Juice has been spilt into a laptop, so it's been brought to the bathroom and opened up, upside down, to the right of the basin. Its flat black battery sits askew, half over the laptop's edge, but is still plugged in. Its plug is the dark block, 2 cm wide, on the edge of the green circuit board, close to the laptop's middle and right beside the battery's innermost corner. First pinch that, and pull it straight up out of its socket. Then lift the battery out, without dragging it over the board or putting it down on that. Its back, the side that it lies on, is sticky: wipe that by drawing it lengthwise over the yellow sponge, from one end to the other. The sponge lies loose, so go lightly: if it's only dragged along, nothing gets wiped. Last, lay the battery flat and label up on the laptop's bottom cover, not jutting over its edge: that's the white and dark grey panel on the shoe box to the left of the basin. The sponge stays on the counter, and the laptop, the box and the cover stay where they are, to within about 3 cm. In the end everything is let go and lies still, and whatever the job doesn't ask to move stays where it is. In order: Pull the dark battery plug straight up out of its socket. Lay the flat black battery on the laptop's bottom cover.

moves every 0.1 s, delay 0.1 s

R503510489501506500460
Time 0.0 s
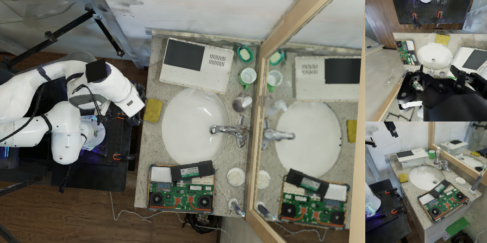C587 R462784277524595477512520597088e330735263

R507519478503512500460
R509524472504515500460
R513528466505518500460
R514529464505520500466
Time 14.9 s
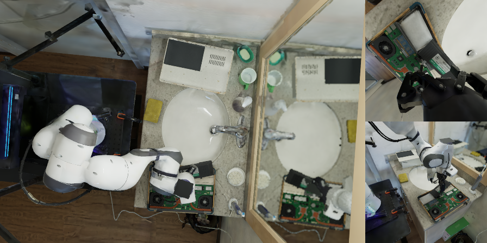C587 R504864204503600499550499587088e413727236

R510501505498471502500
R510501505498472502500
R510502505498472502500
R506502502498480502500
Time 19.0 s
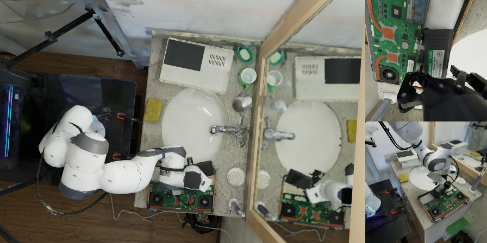C587 R512874209503600498482503598088e422734229

hold
hold
R498501500
R498500500
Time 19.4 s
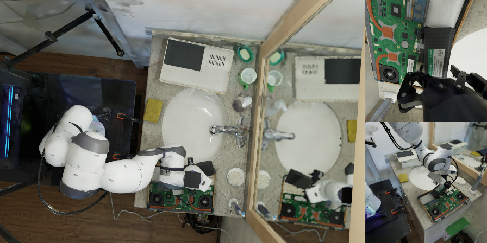C587 R512874209503600497482503598088e422734230

R498500500
hold
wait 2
R499499500500499500460
R499499500500499500460
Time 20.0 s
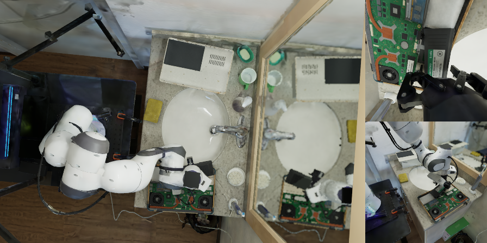C587 R512875209503600497482503598086e422734230

R499499500500499500460
R499499500500499500460
R499499501500499500460
R499499501500499500460
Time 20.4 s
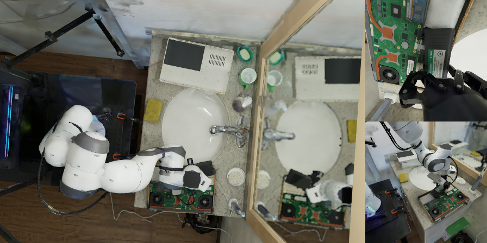C587 R512875209503600497482503598074e422734230

R499499501500499500460
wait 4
R499495500
R499491500
R498469503
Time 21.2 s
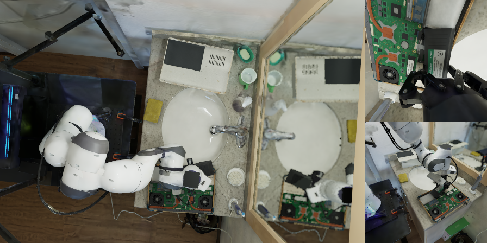C587 R511875209503600497481504598074e421733230

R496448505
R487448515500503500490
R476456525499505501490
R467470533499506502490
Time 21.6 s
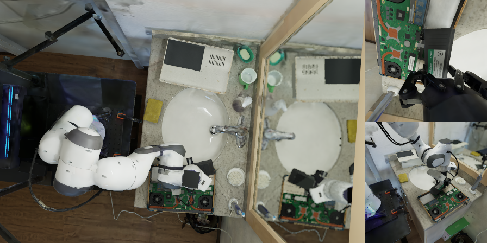C587 R510864212505600496481505598073e416729235

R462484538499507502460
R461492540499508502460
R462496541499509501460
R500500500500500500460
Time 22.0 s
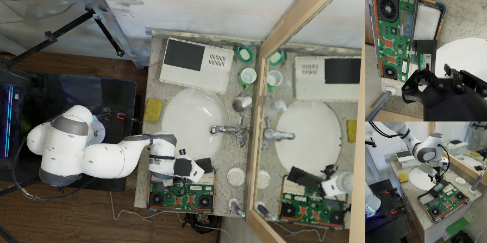C587 R500862223502600494484506598049e409724243

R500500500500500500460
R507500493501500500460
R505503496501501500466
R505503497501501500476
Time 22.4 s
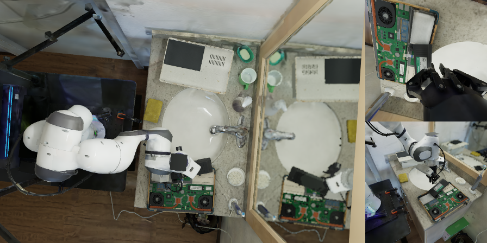C587 R498861223502600493483507598015e407723245

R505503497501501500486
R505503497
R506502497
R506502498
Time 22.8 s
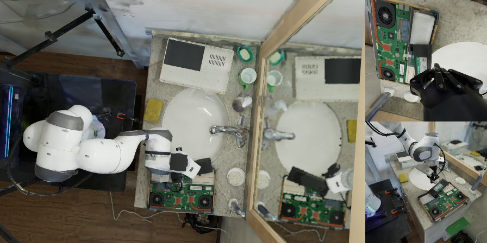C587 R498861223502600493483507598000e407723245

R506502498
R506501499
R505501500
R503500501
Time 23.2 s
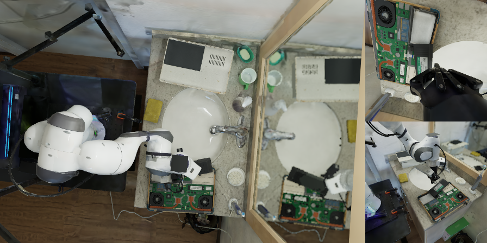C587 R499862222502600494484506598000e408723244

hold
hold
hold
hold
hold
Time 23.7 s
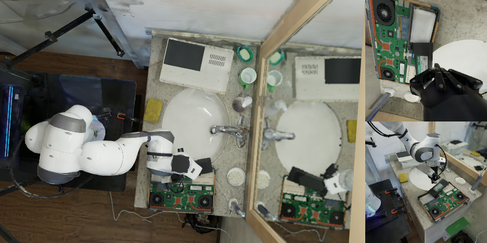C587 R500862223502600494483506598000e408723244

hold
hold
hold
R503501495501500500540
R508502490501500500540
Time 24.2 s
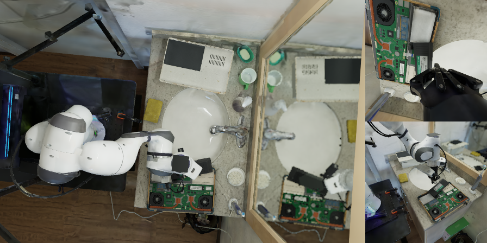C587 R500862223502600494484506598003e408724243

R513504486502500500540
R517506484503499500540
R517508484503499500540
R516509485503499500540
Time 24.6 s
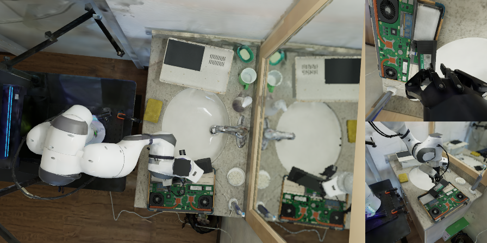C587 R503862218504600495484506598040e410725241

R514508487503499501540
R510507491503499501539
R508506493502499501530
R507505494502500501521
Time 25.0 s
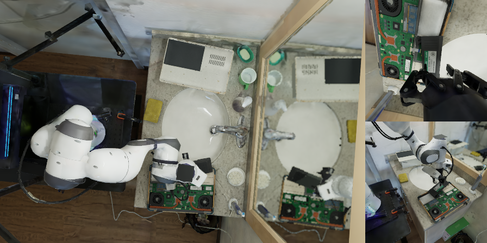C587 R507863215504600496483504598076e413726238

R507504493502500501512
R507504492
R507504492
R504504494
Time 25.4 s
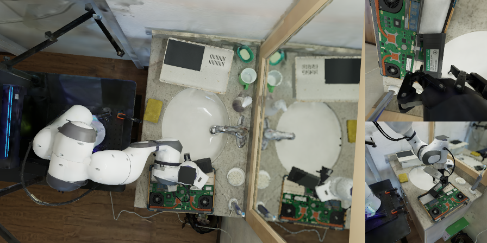C587 R509864214505600497483504599088e414727237

R503504496
R501503497
R500502498
R499502498
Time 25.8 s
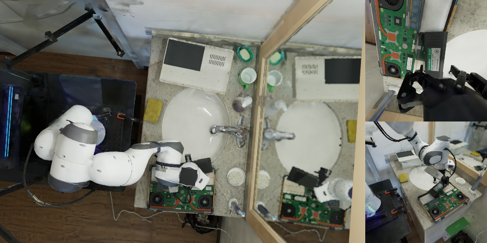C587 R509864213505600497484504599088e415728236

R499502498
R500502498
hold
hold
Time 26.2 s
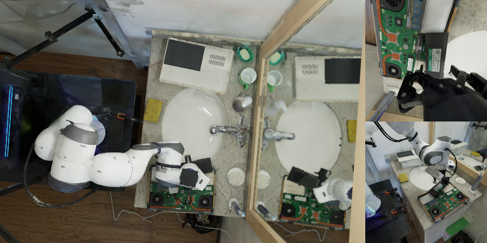C587 R509865212504600498483503599088e415728236

R501500502
R501499503
R500499502
hold
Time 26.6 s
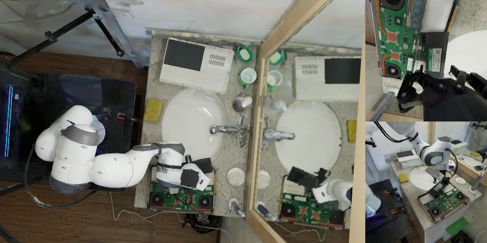C587 R510865213503600498483502598088e416729235

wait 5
R499507500501500500500
R499513500
R499518500
R500519500
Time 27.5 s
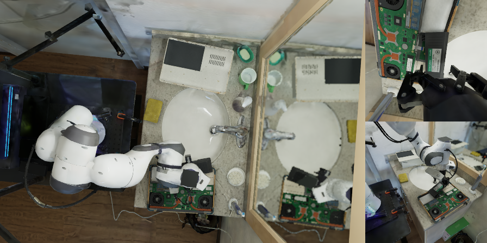C587 R509866213502600499483501599088e416729234

R502518499
R504516497
R505514496
R505513496
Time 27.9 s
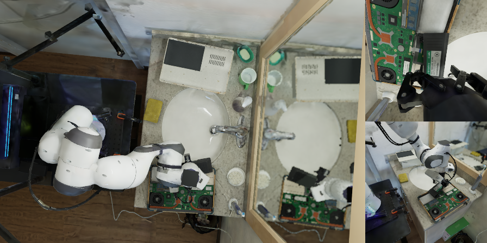C587 R508871214501600500482500598088e418731233

R505512496
R505511496
R505509496
R506507496
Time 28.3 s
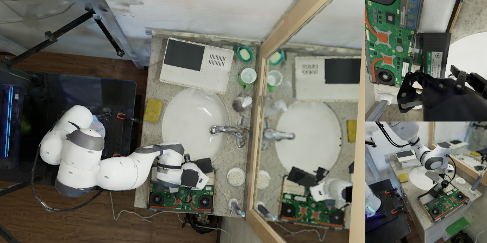C587 R508873214501600500481500598088e419732232

R506505496
R506504497
R506503497
R506503497
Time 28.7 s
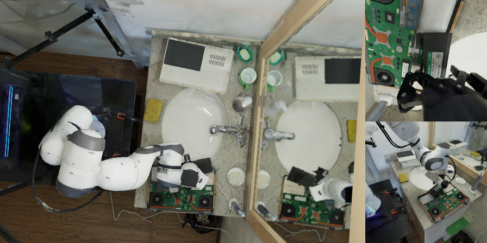C587 R508873213502600500482500598088e420732231

R504503498
R503503499
R502501500
hold
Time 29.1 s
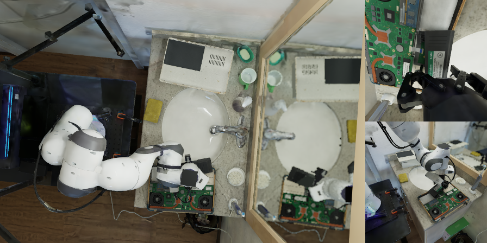C587 R509874213503600499483501599088e420732231

hold
hold
hold
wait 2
R499500500501500501460
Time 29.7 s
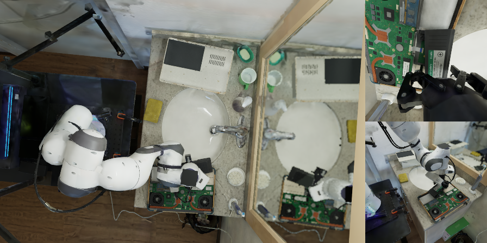C587 R510874213504600499483502599088e421732231

R499500500501500501460
R499500500501500501460
R498500500501500501460
R498500500501500501460
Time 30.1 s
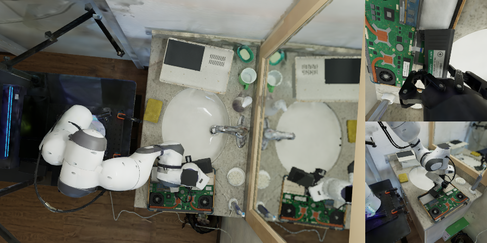C587 R510874213504600499483502599074e421733231

R498500500501500501460
R498500500501500501460
hold
hold
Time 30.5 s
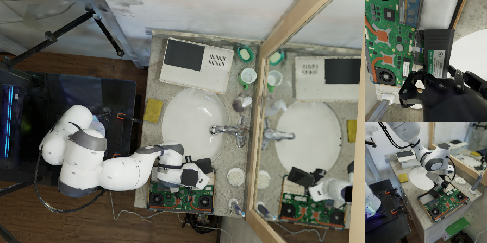C587 R509874213503600499483501599074e421733231

hold
hold
hold
hold
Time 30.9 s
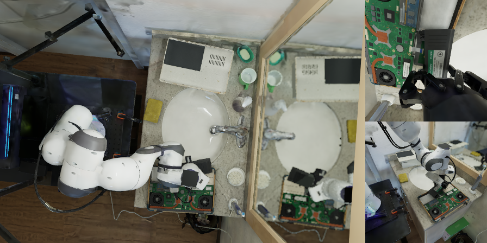C587 R509874212503600500483501599074e421733231

hold
hold
R500496501
R500493501
R501487501
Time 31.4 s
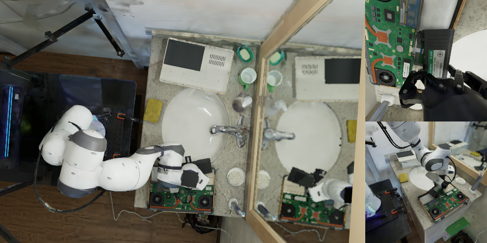C587 R509874212503600500483500599074e420733231

R501482501
R502482501
R502483501
R501485500
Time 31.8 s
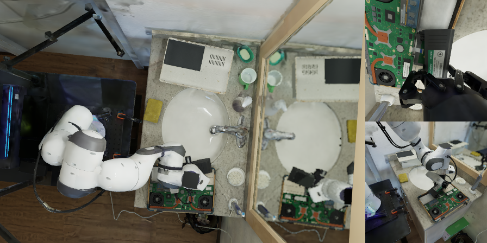C587 R509873213502600501483499599074e420732231

R501487500
R501488500
R500489500
R499492501
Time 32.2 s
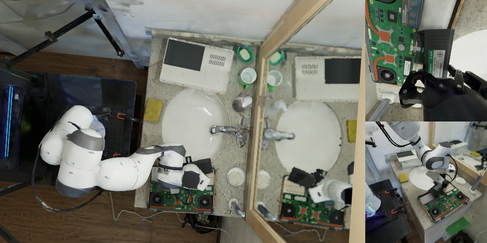C587 R510871212503600500483500599074e419731232

R498496501
R497500502
R497502502
R499503501
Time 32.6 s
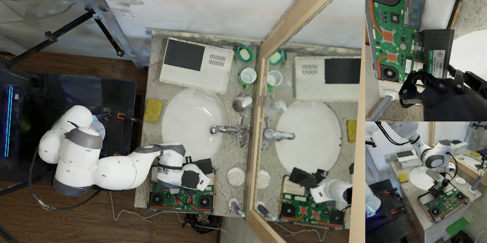C587 R509869213503600500483501598074e418730233

hold
R502501500
R502500499
R502500500
R502500499
R502500499
R502500499
R502500499
R502500499
hold
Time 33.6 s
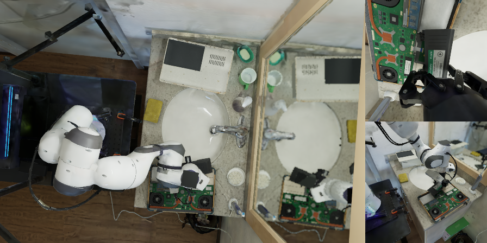C587 R509869213503600500483500598074e418730233

hold
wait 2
R495482506
R490463511499501500490
R480464522498502500490
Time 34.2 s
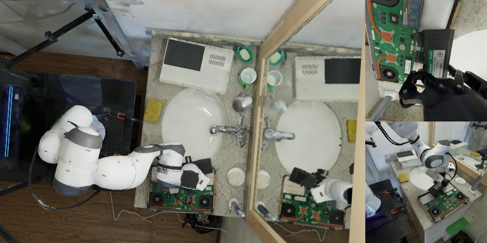C587 R510867213504600500484500599074e416729235

R468472533497502502490
R458484540497503503490
R462494532498503503490
R462497531498504503490
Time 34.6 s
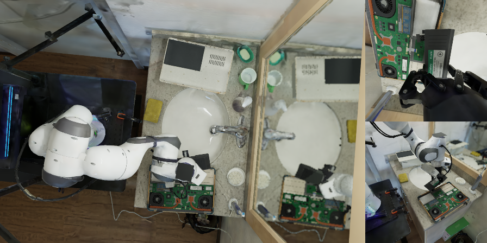C587 R503861222504600498486502599074e410724242

R464498530497504502490
R463498533497505501490
R471498527497504500490
R469497529497504500490
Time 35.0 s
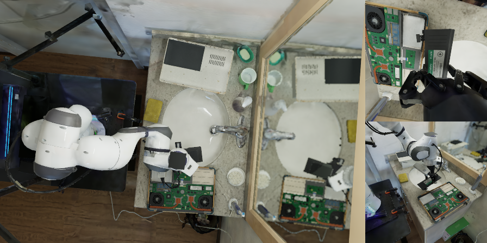C587 R494861231501600497490503599074e404721248

R468497530497504500490
R465497534496505500490
R471497527497504500490
R470497527496504499490
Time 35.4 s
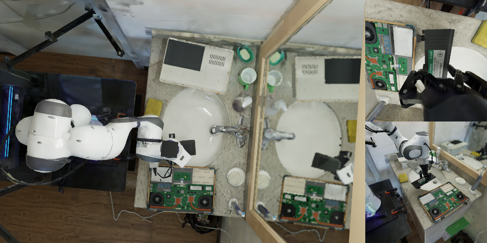C587 R486862240500600495494505600074e398720254

R469496528496504499490
R466497532496504500490
R472497525496503500490
R471497526496504500490
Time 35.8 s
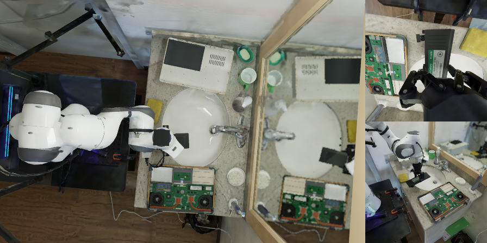C587 R478862249500600494497506600074e392718260

R470497527496504500490
R466498531496505500490
R472497524496503500490
R470497524496504500490
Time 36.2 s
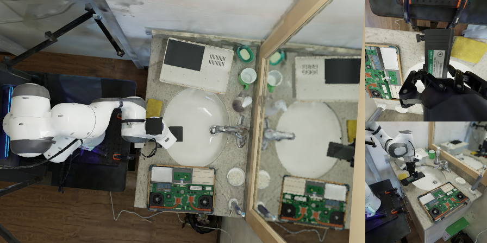C587 R471862258500600492501508600074e384718266

R469497525496504500490
R465497530496505501490
R471497523496503501490
R470497524495503501490
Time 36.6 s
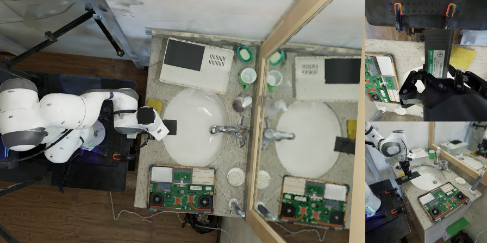C587 R463862267500600491505509599074e376719269

R468497525495504501490
R464498530495505502490
R471497523496504502490
R471497523496504501490
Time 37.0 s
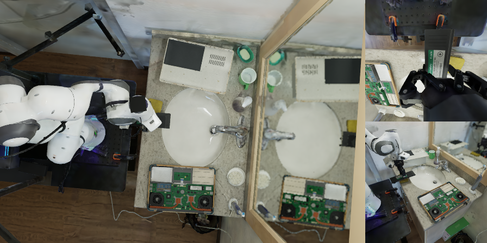C587 R455862276499599489509511599074e368720271

R470497524496504501490
R465498529495505502490
R471498522495503502490
R471499523495504501490
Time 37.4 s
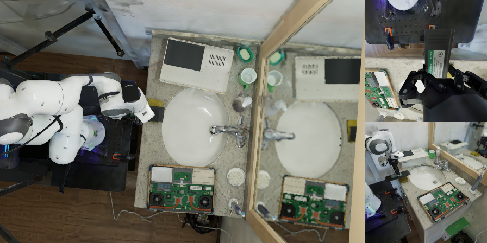C587 R448862285498599487512513598074e361722272

R470501524495504501490
R467502528496505502490
R472502522496504502490
R479510515496503502490e496503507
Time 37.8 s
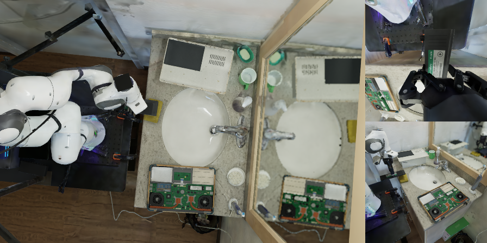C587 R440863293497599485516515598074e356723272

R486517508497502501490e510499512
R489522504497502502490
R492523503
R494523504
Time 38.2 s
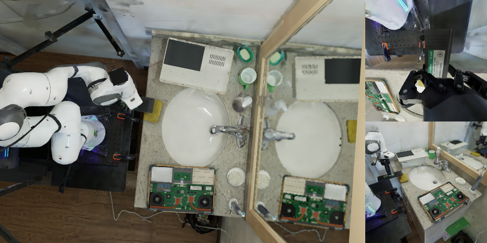C587 R437866295498598483518517597074e356723273

R495518505
R496516505
R497515504
R498515503
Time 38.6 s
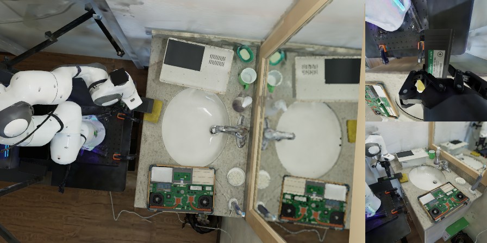C587 R436870295497599483519517597074e362722275

R499515502
R498515502
R498512502
R498509502
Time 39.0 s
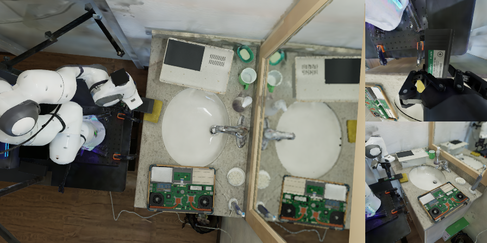C587 R436873295497599483519517597074e366721276

R498507503
R498505503
R499504503e507500504
R499504503
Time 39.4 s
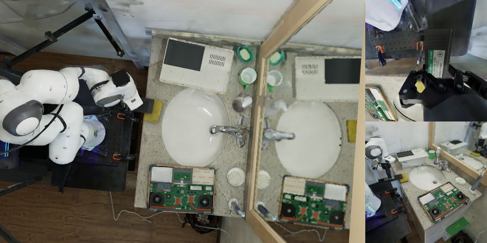C587 R436874295497598483519517597074e369721276

R499503503
R499502503
R499501503
R499501503
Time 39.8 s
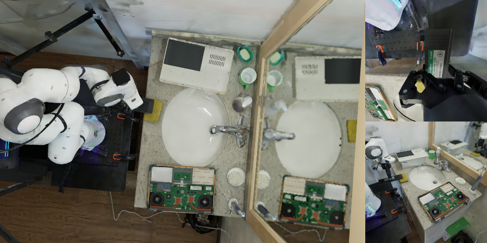C587 R436875295496598482518518597074e370721277

R499500502
hold
hold
hold
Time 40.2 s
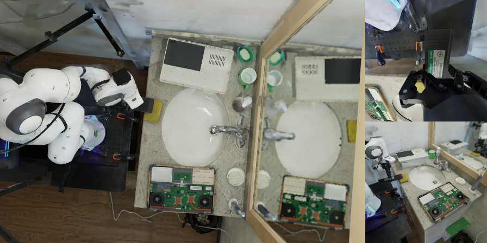C587 R436875296495598483518518597074e371721277

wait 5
R504500499
R510500498
R521501499
R530501501
R537502504
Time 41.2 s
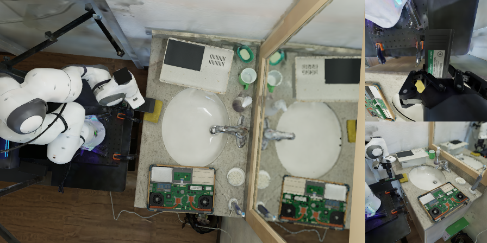C587 R439875295497598480516520597074e374721277

R539502507503502502490
R539503507503502502490
R539503506504503501490
R537503504504503501490
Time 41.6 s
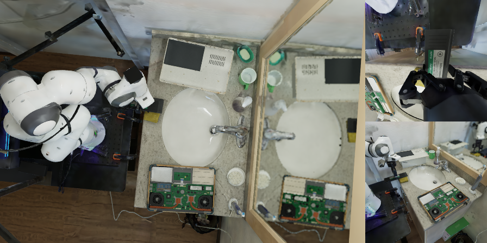C587 R451875294496598478516522596074e387720274

R536502503505503501490
R536501501505503502490
R535502501506504503490e560512433
R533504499505504504490
